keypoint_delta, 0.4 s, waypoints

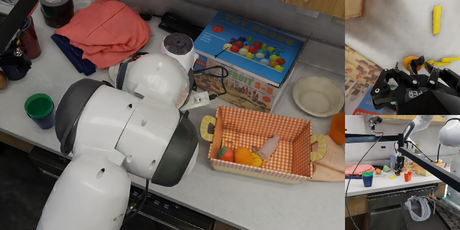R -5 1040 732, -5 98 20, -96 1 -28, 86. Camera 1060, 0 84 55, 100 0 0

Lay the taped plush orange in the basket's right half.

R500497498460501487538499509
